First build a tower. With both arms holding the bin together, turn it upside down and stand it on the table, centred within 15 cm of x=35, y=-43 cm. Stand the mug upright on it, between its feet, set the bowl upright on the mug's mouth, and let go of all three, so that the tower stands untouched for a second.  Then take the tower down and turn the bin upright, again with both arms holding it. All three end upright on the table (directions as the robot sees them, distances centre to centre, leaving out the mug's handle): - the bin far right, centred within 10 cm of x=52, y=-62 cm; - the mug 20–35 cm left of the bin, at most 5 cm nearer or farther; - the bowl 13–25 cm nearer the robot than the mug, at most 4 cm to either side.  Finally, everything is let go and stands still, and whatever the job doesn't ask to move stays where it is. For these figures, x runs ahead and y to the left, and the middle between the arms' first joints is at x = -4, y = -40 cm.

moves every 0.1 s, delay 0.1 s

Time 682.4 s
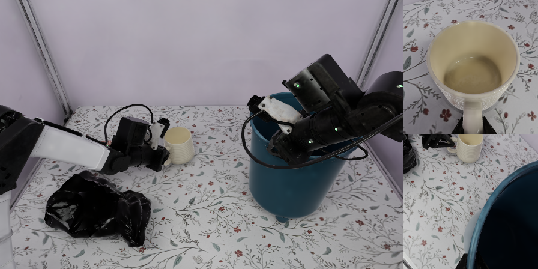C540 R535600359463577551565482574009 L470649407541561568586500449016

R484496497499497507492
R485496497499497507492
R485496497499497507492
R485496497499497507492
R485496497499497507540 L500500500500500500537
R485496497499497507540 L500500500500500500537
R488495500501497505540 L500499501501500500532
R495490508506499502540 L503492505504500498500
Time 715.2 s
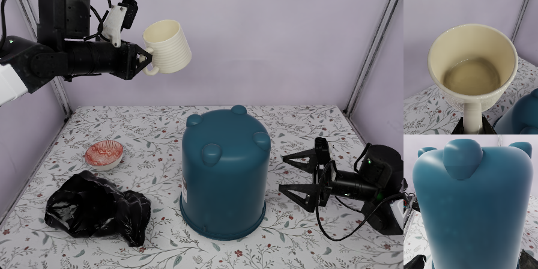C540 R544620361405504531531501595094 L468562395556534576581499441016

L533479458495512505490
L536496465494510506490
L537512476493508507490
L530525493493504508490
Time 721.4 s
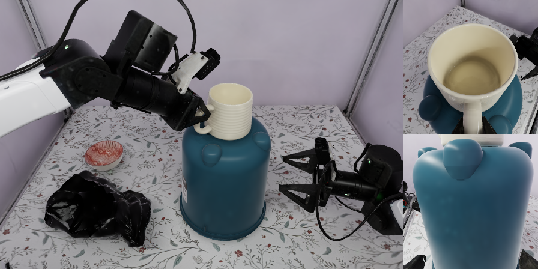C540 R544620361405504531531501595094 L500580363563563546558501419016

L500507503
L500507503
L500506503
L500506502
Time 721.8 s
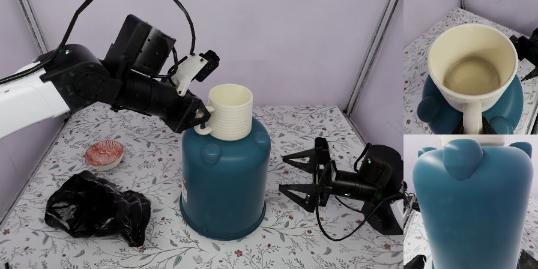C540 R544620361405504531531501595094 L500581363564561547558501419016

L499506502
L499506502
L499506502
L499505501
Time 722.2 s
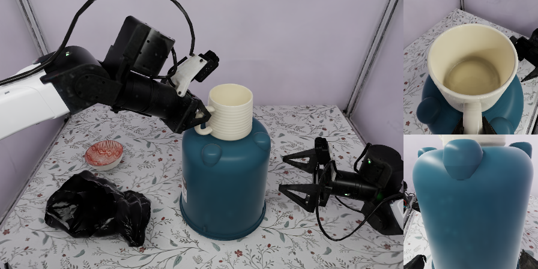C540 R544620361405504531531501595094 L500581363565561546558501418016

L499505501
L499505500
L499505500
L499505500
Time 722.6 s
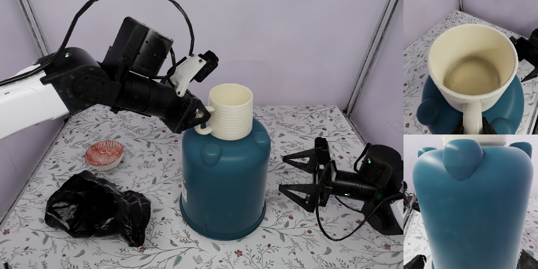C540 R544620361405504531531501595094 L500581363566560546557501418016

L499505500
L499504500
L499504500
L499504500
L499504500
L499504500
L499504500
L499504500
L499504500
L499504500
L499504500
L499504500
L499504500
L499504500
L499504500499500501531
L499504500499500501531
L499503500499500501527
L500504499
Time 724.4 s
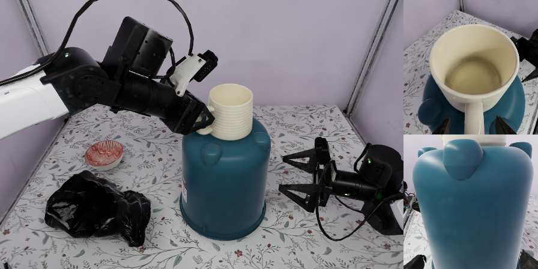C540 R544620361405504531531501595094 L500581364565560546557501418045

L501504498
L501503498
L501503498
L493493493
L485483488
L471477488497495499500
L460468489496490496500
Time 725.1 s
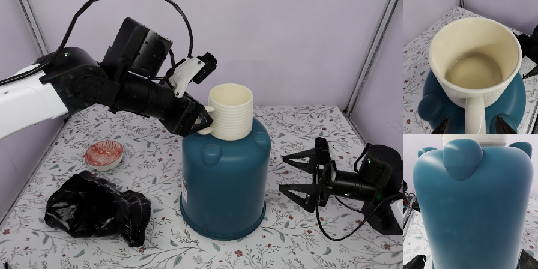C540 R544620361405504531531501595094 L498582363564562545557501418045

L464469492497490495500
L462483501496488495500
L463501508495488496500
L459516514494487496500
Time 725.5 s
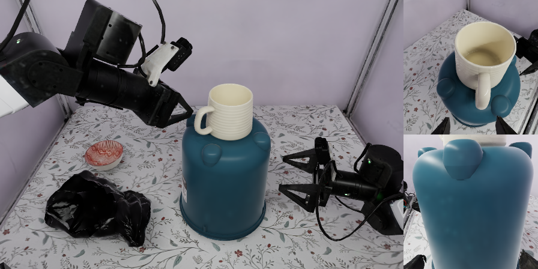C540 R544620361405504531531501595094 L488575361563560549563498422045

L469515512494490497500
L474510512496492494500
L478507513498493492500
L471516515497493493500
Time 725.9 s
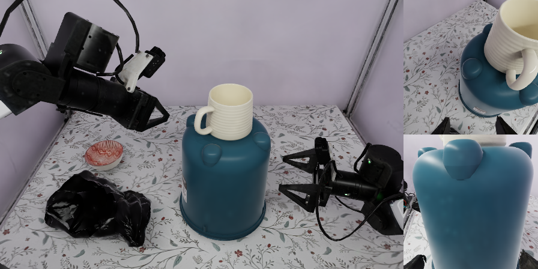C540 R544620361405504531531501595094 L476581365556564553572495430045

L479509512498494493500
L481506513499495492500
L481507513499496492500
L474514515498495493500
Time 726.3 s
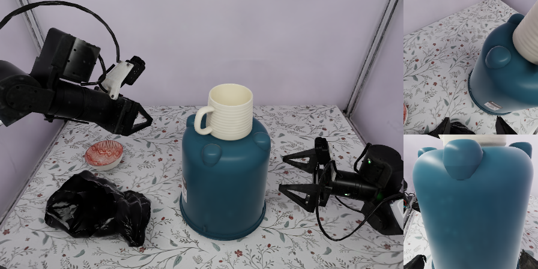C540 R544620361405504531531501595094 L466588369553564556577492437045

L479508514499496494500
L481507513500497493500
L481508514501498493500
L475513516501497494500
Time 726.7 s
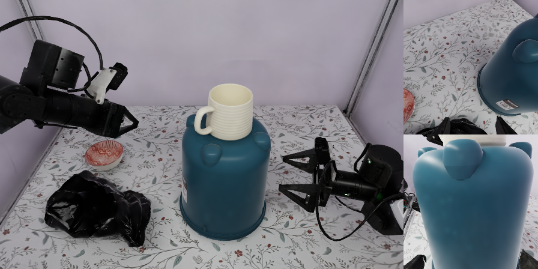C540 R544620361405504531531501595094 L457593374550564558582487444045

L480508514501498495500
L482507514502499495500
L481508514502499494500
L474514517502498494500
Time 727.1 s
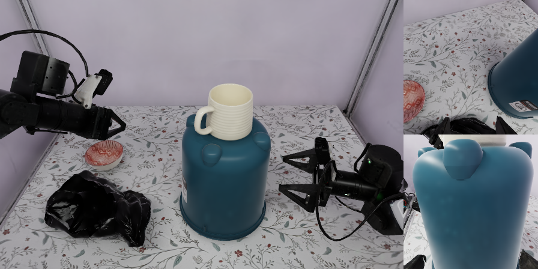C540 R544620361405504531531501595094 L447599379548564560585484450045

L480510514502498495500
L482509513503499495500
L482509514503499495500
L476514517503498495500
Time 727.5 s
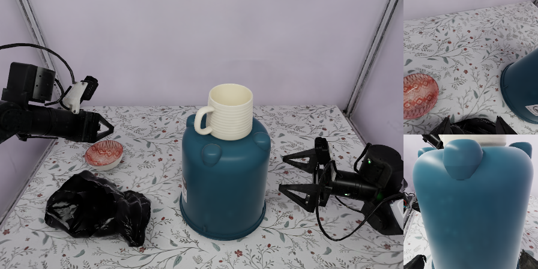C540 R544620361405504531531501595094 L438605383546563563587481456045

L480510515502499496500
L482512515503499496500
L482517515502500495500
L476526517501498495500
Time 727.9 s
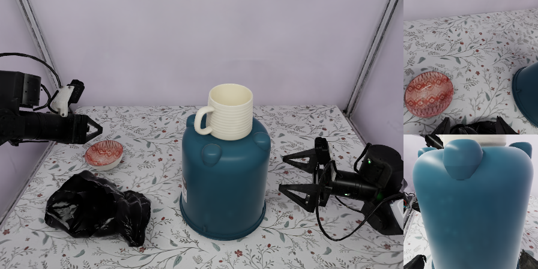C540 R544620361405504531531501595094 L429609387543561567590479461045

L481522515500498496500
L483521515501499496500
L483520515503499495500
L477527516502498495500
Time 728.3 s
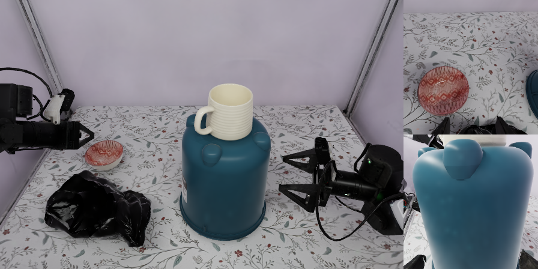C540 R544620361405504531531501595094 L421617391541560569591476467045

L481523513502498495500
L484522514503498495500
L485522515504498495500
L480527516503496495500
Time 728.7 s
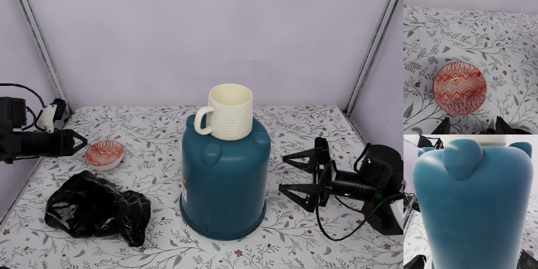C540 R544620361405504531531501595094 L413625393538559571592474472045

L479530517503495494500
L484526516503495494500
L489519516504496494500
L492513514504496494500
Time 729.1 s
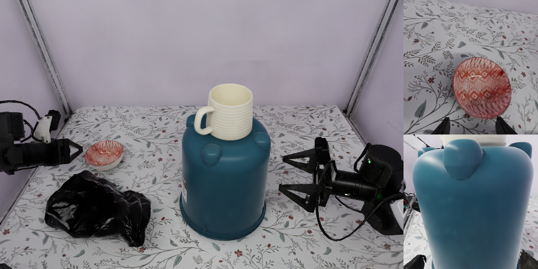C540 R544620361405504531531501595094 L405635397534558573594472479045

L495509514504496494500
L498509512503496494500
L500509512502496494500
L500509510502496495500
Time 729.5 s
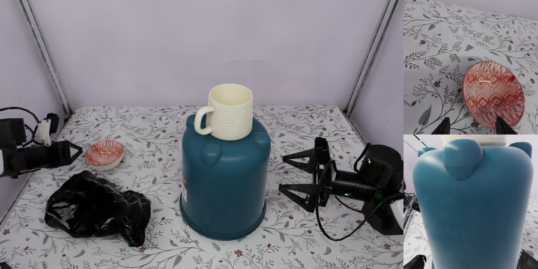C540 R544620361405504531531501595094 L403639400533555577594470481045

L500509510501495495500
L499509509501495496500
L499509510500495496500
L500508507500496496500
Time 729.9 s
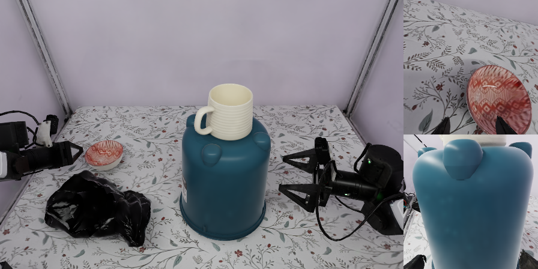C540 R544620361405504531531501595094 L402641402531553579594468484045

L502506505499497497500
L503505503499498497500
L504505503499499497500
L504505502
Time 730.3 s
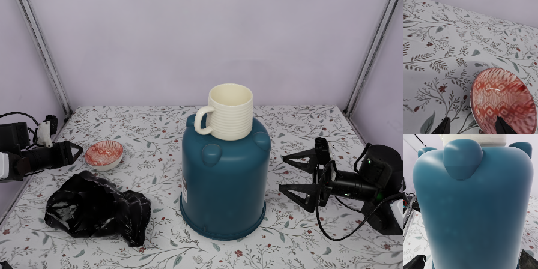C540 R544620361405504531531501595094 L401641403529552580594468487045

L504505502
L503505501
L502503501
hold
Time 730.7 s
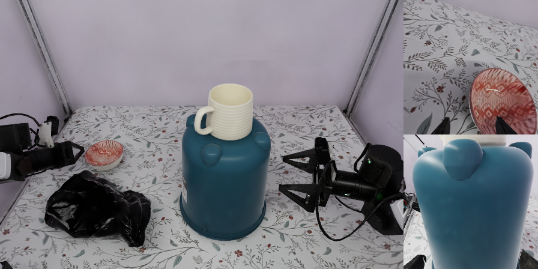C540 R544620361405504531531501595094 L402642404530552580593466488045

hold
hold
hold
L504506509500500500485
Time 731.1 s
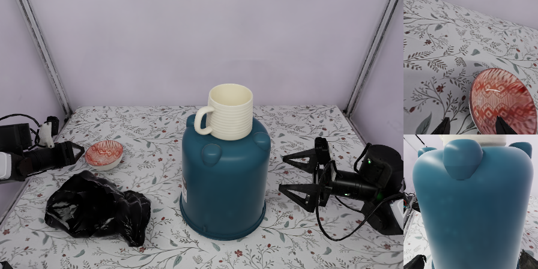C540 R544620361405504531531501595094 L402643404530552580593465488045

L507512517500500500485
L506511517500500500490
L504504522
L501494525505499502500
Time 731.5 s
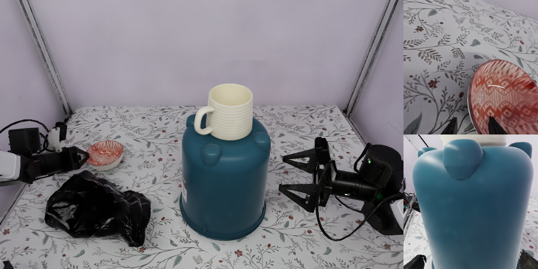C540 R544620361405504531531501595094 L405650405532556577592463488031

L501492527506499502500
L501496523505499501500
L500496519504498501500
L499494518504498501500
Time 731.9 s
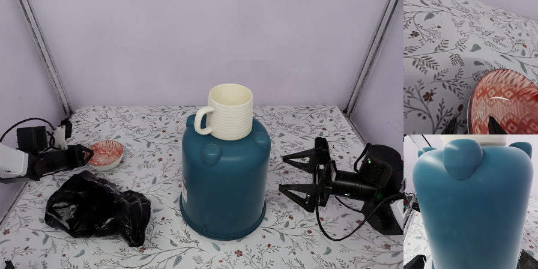C540 R544620361405504531531501595094 L406651410532555578592464487031

L500494517503499501500
L500495517503499501500
L500496516503499501500
L499495514503499501500
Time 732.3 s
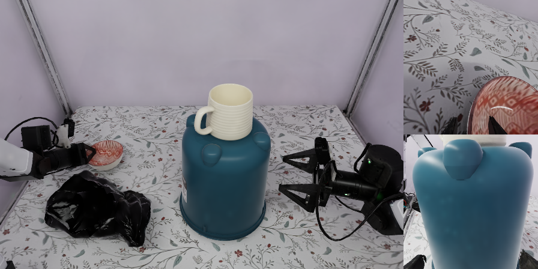C540 R544620361405504531531501595094 L407652413532554578592464487031

L498495511
L497494509
L497494508
L497494508
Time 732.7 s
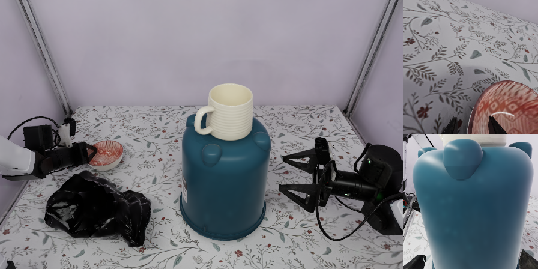C540 R544620361405504531531501595094 L408652414532553579592464487031

L497494508
L498495506
L499496503
hold
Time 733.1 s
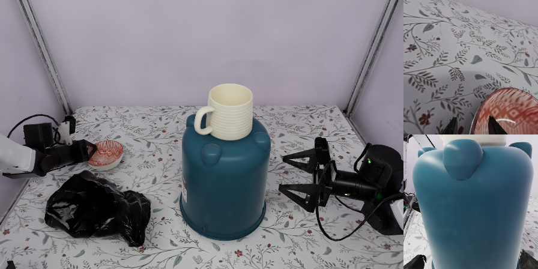C540 R544620361405504531531501595094 L407651416531552580593465487031

hold
hold
L500500500500500500469
L500500499500500500469
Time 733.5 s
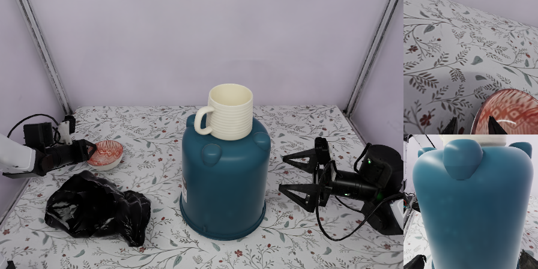C540 R544620361405504531531501595094 L407651416530552580593465488023

L500500500500500500485
L500501499499500500493
L500501499499500500493
L500501499499500500493
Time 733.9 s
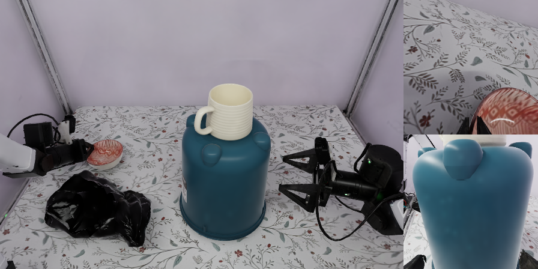C540 R544620361405504531531501595094 L407651416530552580593465488008

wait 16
L500484503504500501493
L500468508508501501493
L501446512513501501493
L502424518519502501493
L502426521521502501493
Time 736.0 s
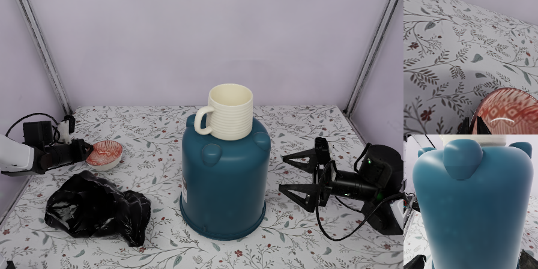C540 R544620361405504531531501595094 L407649415530554579593465489008

L512416515520504500493
L522416506517505498493
L521431502513505498493
L527425499513505497493
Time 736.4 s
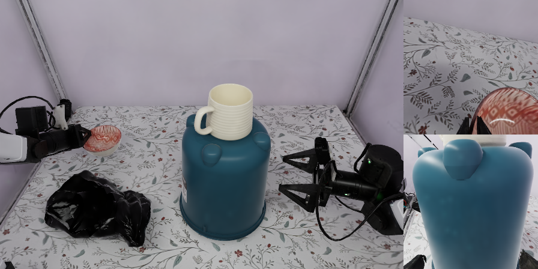C540 R544620361405504531531501595094 L410634417531547582593467484008

L530425496512504495493
L537421491510504494493
L530432494511503494493
L528428494511502493493
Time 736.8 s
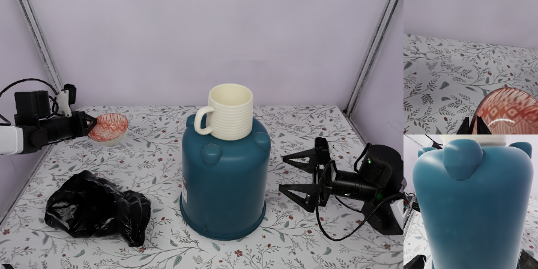C540 R544620361405504531531501595094 L419620414537544582591467477008

L527429493510501493493
L534424489509501493493
L529431493510501494493
L528426491511501493493
